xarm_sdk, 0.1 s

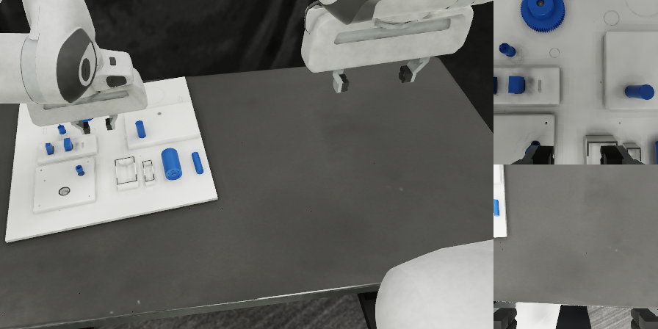R 334 -242 320, 1 -2 -100, 2 -100 2, 78. L 543 180 106, 6 1 -100, 8 -100 0, 32. Camera -122 5 700, 66 -11 -75, -17 -99 0
right.set_servo_cartesian([333.6, -242.2, 320.3, 178.9, -0.7, 1.3])
right.set_gripper_position(850)
left.set_servo_cartesian([542.9, 179.6, 106.0, -180.0, -3.2, 4.7])
left.set_gripper_position(349)

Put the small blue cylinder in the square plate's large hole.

left.set_servo_cartesian([565.1, 149.9, 104.0, -179.9, -2.1, 4.8])
left.set_gripper_position(353)
